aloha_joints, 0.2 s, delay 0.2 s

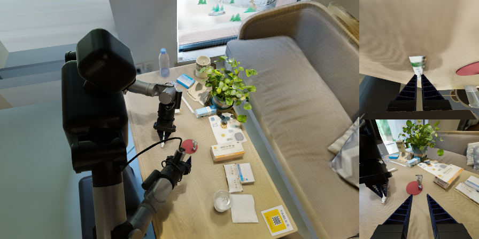R joints 2 -58 44 -117 33 5 -24, 309 -106 109, 64 65 -40, 71 -71 -2, 40. L joints -21 25 -28 -92 58 87 -3, 227 53 14, -24 -43 -87, 87 -49 0, 12. Camera 121 -600 1214, 16 53 -83, 96 -29 0
[-0.358, 0.434, -0.495, -1.608, 1.007, 1.519, -0.060, 0.12, 0.033, -1.020, 0.775, -2.049, 0.579, 0.087, -0.413, 0.38]

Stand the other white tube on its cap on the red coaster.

[-0.361, 0.447, -0.482, -1.665, 1.019, 1.556, -0.095, 0.08, 0.033, -1.020, 0.775, -2.049, 0.579, 0.087, -0.413, 0.39]
